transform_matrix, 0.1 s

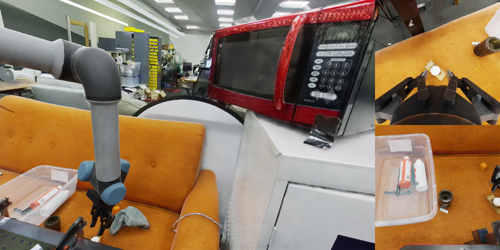R 387 -110 81, -41 20 -89, 45 89 0, 54. Camera -121 -559 788, 93 17 -34, 21 -98 8
matrix: -0.792 0.450 -0.414 0.387 0.401 0.893 0.204 -0.110 0.461 -0.004 -0.887 0.081; gripper: 0.054

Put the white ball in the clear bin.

matrix: -0.802 0.418 -0.426 0.383 0.369 0.908 0.196 -0.116 0.469 0.001 -0.883 0.078
